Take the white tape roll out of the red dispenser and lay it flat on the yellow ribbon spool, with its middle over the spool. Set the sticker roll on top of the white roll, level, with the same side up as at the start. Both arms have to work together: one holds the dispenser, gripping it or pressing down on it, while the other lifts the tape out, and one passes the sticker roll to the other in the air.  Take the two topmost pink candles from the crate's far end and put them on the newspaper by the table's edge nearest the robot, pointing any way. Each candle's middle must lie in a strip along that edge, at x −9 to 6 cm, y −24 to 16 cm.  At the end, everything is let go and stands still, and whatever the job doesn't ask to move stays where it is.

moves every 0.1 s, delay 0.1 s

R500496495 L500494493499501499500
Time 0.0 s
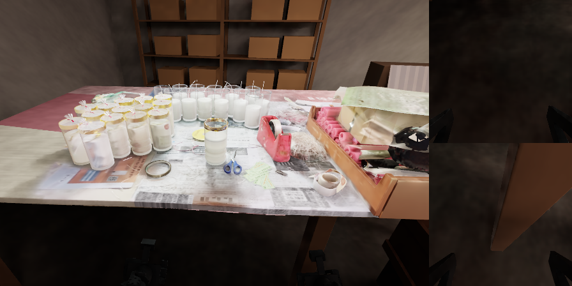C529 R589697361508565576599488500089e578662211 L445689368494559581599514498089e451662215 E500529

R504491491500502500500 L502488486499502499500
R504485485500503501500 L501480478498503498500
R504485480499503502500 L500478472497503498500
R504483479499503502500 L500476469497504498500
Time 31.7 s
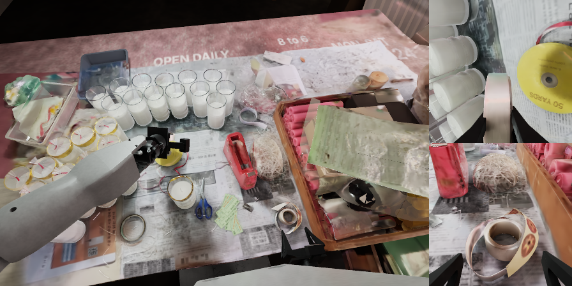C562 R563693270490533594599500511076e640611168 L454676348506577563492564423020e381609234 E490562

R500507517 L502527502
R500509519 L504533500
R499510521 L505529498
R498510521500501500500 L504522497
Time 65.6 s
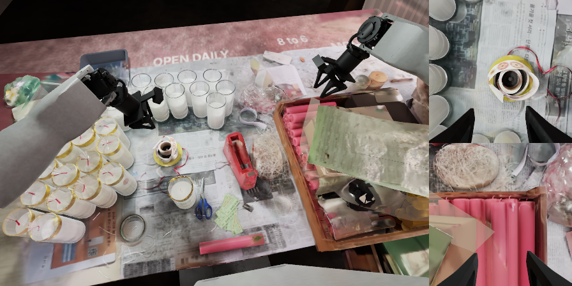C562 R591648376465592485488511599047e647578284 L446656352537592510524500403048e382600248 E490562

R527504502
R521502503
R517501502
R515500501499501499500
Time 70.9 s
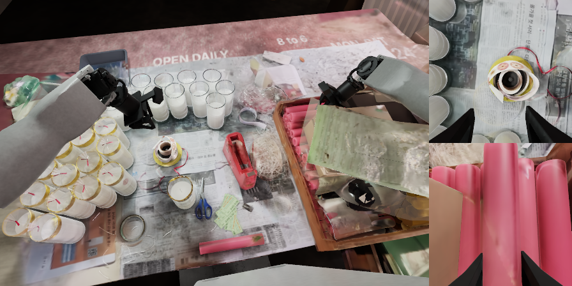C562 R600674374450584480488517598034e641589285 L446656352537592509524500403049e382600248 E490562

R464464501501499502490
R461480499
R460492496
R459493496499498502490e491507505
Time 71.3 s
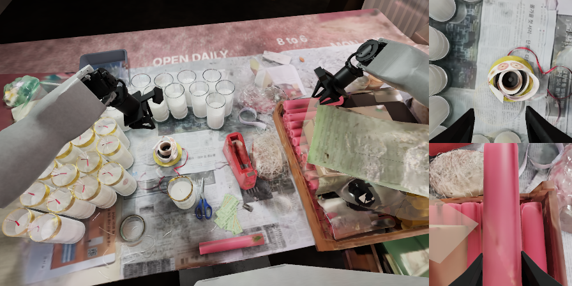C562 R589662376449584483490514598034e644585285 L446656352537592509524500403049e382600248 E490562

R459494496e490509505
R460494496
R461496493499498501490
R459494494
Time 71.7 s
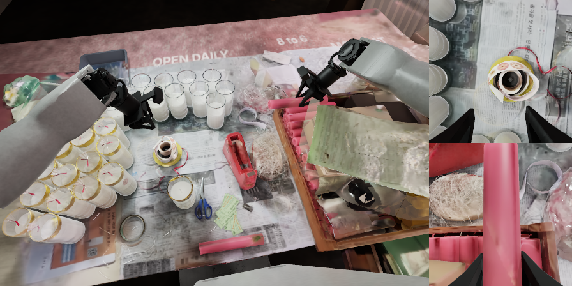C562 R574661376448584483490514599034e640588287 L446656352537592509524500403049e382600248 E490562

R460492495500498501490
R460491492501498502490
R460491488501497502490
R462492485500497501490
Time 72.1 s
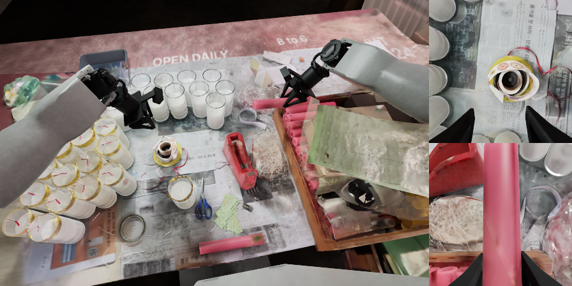C562 R560660374447583484489512599034e637590289 L446656352537592509524500403049e382600248 E490562

R464494480
R465495476500497501490e497509497
R467496473500496502490e498509495
R471498470500497502490
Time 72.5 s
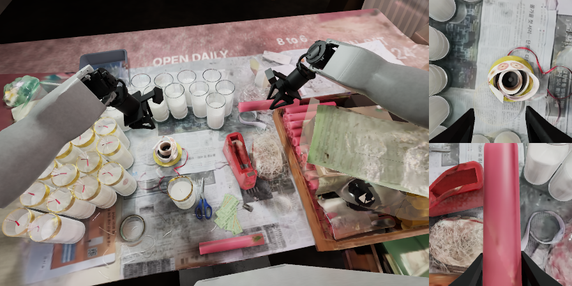C562 R546656370446583486488509599034e636591289 L446656352537592509524500403049e382600248 E490562

R475503463498496501490
R477501462498496501490
R479500463499496501490
R482499463500497500490
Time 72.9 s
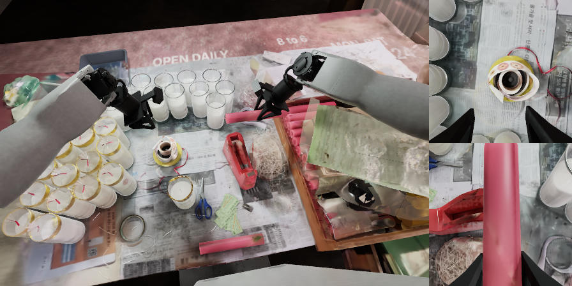C562 R534658357446582484484508598034e636594287 L446656352537592509524500403049e382600248 E490562

R484498463500497500490
R484499462500496501490
R483501461499496501490
R483501462499496500490
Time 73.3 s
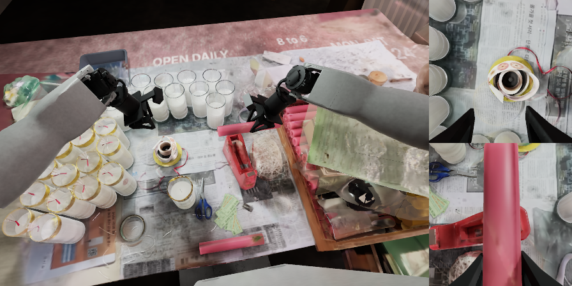C562 R527658345446582485481506598034e638596284 L446656352537592509524500403049e382600248 E490562

R482500462499496500490
R482499462500496501490e501510490
R483499462500496501490e501511490
R482501460500496501490
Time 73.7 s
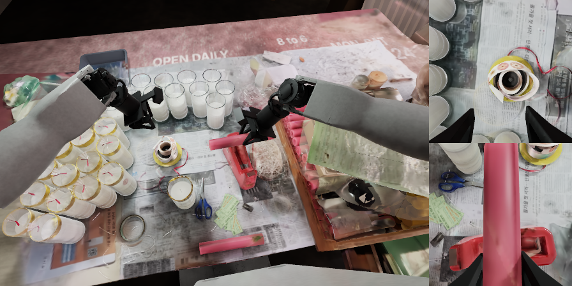C562 R520657333446582485478504598034e639598282 L446656352537592509524500403049e382600248 E490562

R482504457498496500490
R481500460499496500490
R481499463500496501490
R479497462500496502490
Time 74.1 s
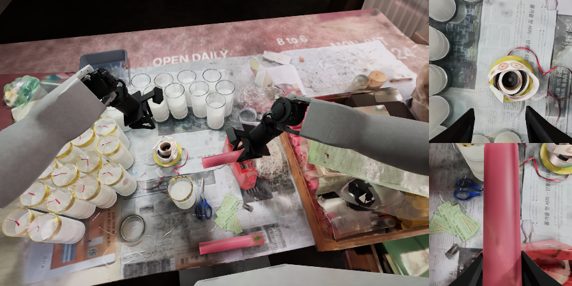C562 R514660319447583484476504597034e639602279 L446656352537592509524500403049e382600248 E490562

R480499460499496501490
R480500460500496500490
R479500460500495501490
R479499459499495501490
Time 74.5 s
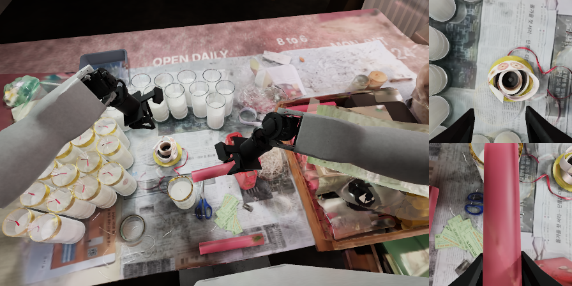C562 R507659308446583485473501596034e637605278 L446656352537592509524500403049e382600248 E490562

R480499460499496501490
R480498461500496501490
R480498461500496501490
R479501461500496501490
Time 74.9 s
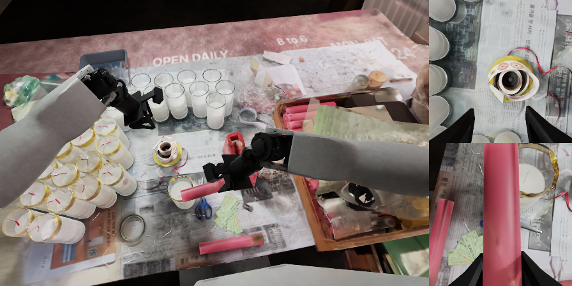C562 R499660295447583484470500596034e633610277 L446656352537592509524500403049e382600248 E490562

R477503461500497501490
R477504462500497501490
R476509464499498501490
R476514467500500501490
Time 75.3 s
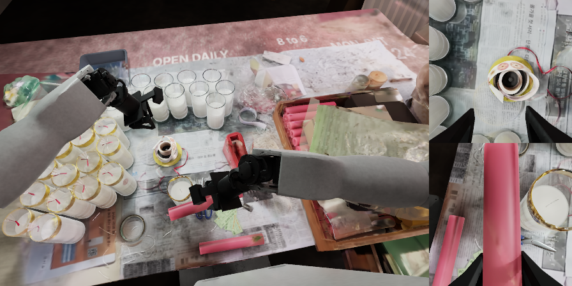C562 R491662283446583485469497595034e628616276 L446656352537592509524500403049e382600248 E490562

R477518470
R478522473500502500490
R478526479500503499490
R478527481500504499490e478520488
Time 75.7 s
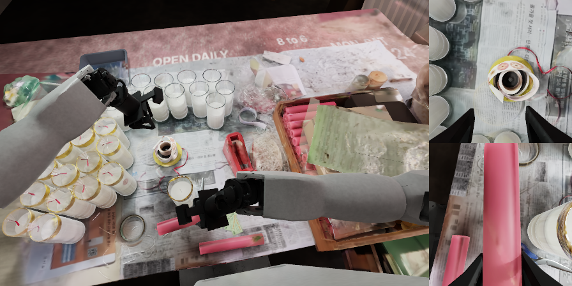C562 R483670275446584490473494596034e620625272 L446656352537592509524500403049e382600248 E490562

R478528482500504500490
R479530485500504500490
R479529489500505500490
R480531487500505500490
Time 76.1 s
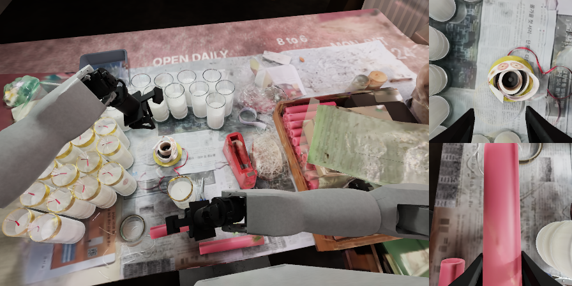C562 R475683272447585497481492598034e613633266 L446656352537592509524500403049e382600248 E490562

R481531486500504500490
R483529487500503500490
R488524489
R493521491
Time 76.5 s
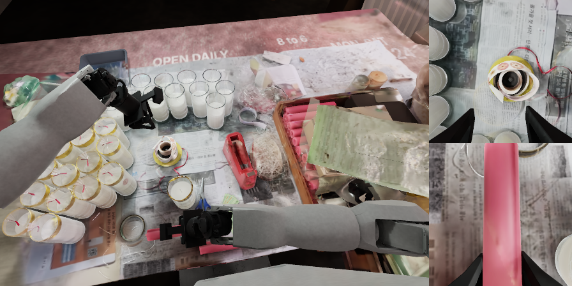C562 R470696269448585502487490599034e606640259 L446656352537592509524500403049e382600248 E490562

R497515495
R498511498
R497504495499500500514
R497500494499499500514
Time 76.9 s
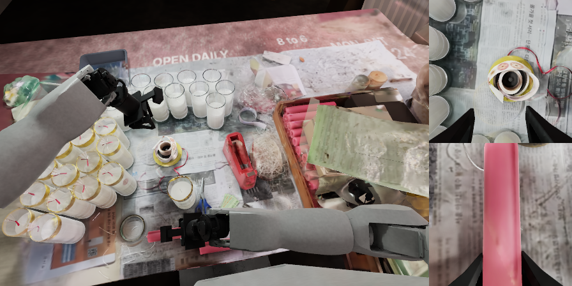C562 R469702269447585502488490599034e605641257 L446656352537592509524500403049e382600248 E490562

R498498494499499501512e499497504
R500499496
R501500494
R500499497
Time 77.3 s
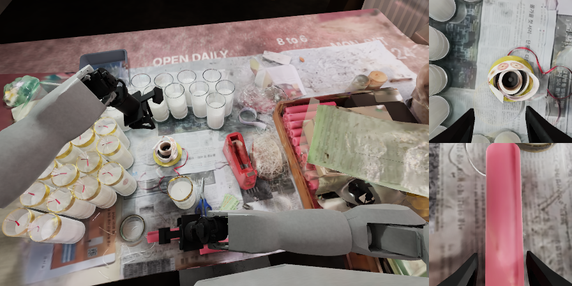C562 R468702268447585502488490599046e604641257 L446656352537592509524500403049e382600248 E490562

R500499498
R500499498
R500499499
R501480500
R502462500499500500500
R507446499496499503514
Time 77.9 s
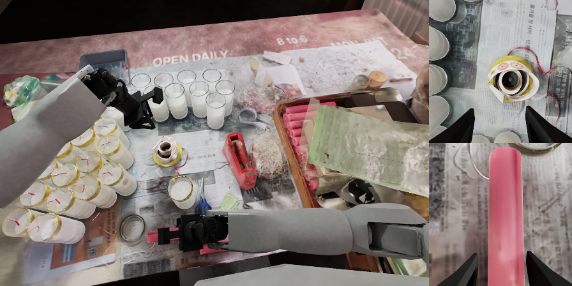C562 R467698267447584501487491599046e605641258 L446656352537592509524500403049e382600248 E490562

R515444502494500505514
R520456503494500504519
R519468501495500503512
R511484498497500502507
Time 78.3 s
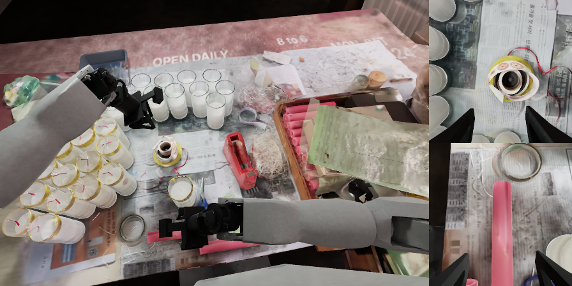C562 R472678268441581495487497599066e611637261 L446656352537592509524500403049e382600248 E490562

R505494498e506493504
R502499498e501495505
R501499498
R500497502
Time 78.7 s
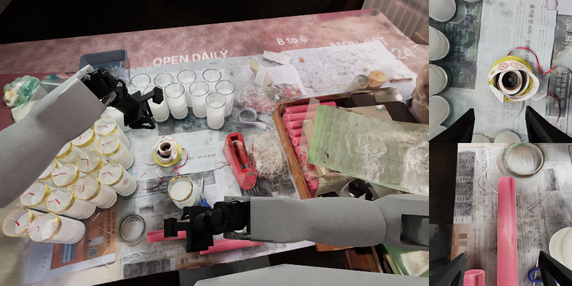C562 R474677267441580493487499599070e614635261 L446656352537592509524500403049e382600248 E490562

R499498500
R500499499
hold
hold
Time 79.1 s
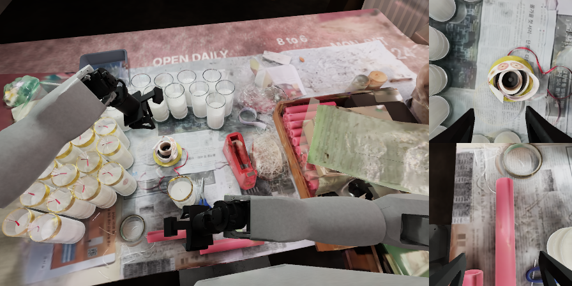C562 R474676267441580493488499599070e614635262 L446656352537592509524500403049e382600248 E490562

R500498500
hold
hold
hold
